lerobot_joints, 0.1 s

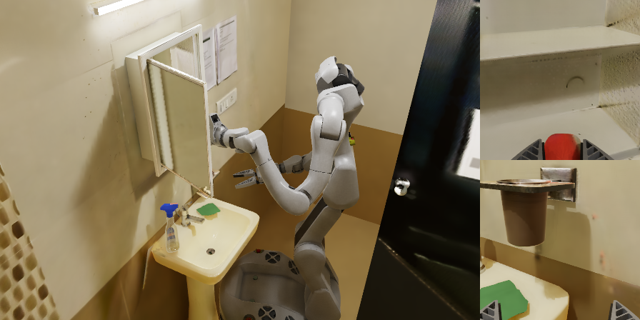R joints -95 -15 -8 -57 13 45 13, 407 -231 97, 94 25 -25, 26 -97 1, 85. L joints 63 29 3 -142 -47 67 -1, 566 18 531, 73 -60 -33, -63 -77 0, 28. Camera 142 1563 1474, 11 -82 -56, -99 -14 0
{"right_j1.pos": -95.1, "right_j2.pos": -15.3, "right_j3.pos": -7.5, "right_j4.pos": -57.4, "right_j5.pos": 12.9, "right_j6.pos": 44.5, "right_j7.pos": 13.3, "right_grip.pos": 71, "left_j1.pos": 62.9, "left_j2.pos": 29.4, "left_j3.pos": 3.5, "left_j4.pos": -142.1, "left_j5.pos": -46.7, "left_j6.pos": 66.6, "left_j7.pos": -1.1, "left_grip.pos": 23}

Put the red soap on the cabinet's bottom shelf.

{"right_j1.pos": -93.5, "right_j2.pos": -13.2, "right_j3.pos": -8.8, "right_j4.pos": -60.5, "right_j5.pos": 9.8, "right_j6.pos": 40.2, "right_j7.pos": 9.2, "right_grip.pos": 72, "left_j1.pos": 55.4, "left_j2.pos": 28.0, "left_j3.pos": 9.5, "left_j4.pos": -136.1, "left_j5.pos": -47.9, "left_j6.pos": 67.1, "left_j7.pos": 3.5, "left_grip.pos": 0}
